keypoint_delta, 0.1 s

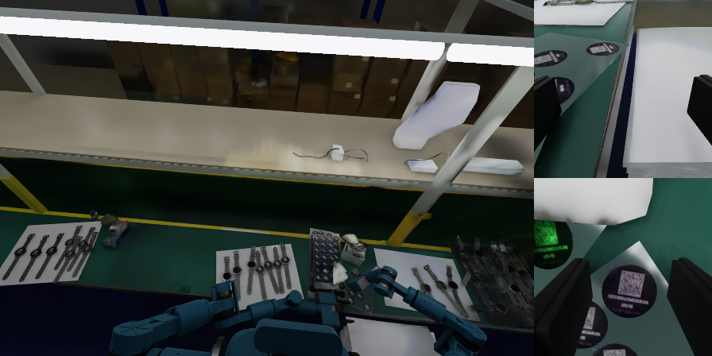R 464 1242 511, -16 95 25, 84 -1 55, 41. L 414 1256 380, 96 27 1, 1 0 -100, 72. Camera 1272, 2 71 70, 100 -3 0

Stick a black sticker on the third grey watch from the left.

R499502500506501503498501497 L500500500500500500500500500
